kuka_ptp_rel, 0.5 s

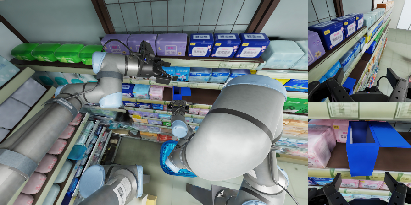R joints -28 -125 -135 31 44 38, 527 -11 60, 85 6 -53, 7 -100 0, 87. L joints -79 -75 -122 -44 28 58, 472 23 406, 39 -83 -41, -91 -42 0, 87. Camera 68 1 765, 53 18 -83, 19 -98 -10

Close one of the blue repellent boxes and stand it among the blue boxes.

R: PTP_REL {A1 -0.38, A2 1.38, A3 0.20, A4 -1.29, A5 0.25, A6 -0.40}
R: GRIP(87.2)
L: GRIP(87.6)
